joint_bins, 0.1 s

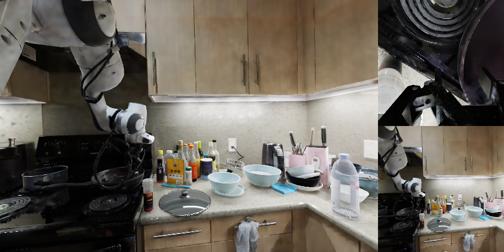R joints 6 17 16 -115 8 141 36, 588 256 160, 7 22 -97, 33 91 23, 53. Camera 2 -290 396, 93 37 -1, 37 -93 -3

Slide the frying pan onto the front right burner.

129 131 128 128 128 131 128 151
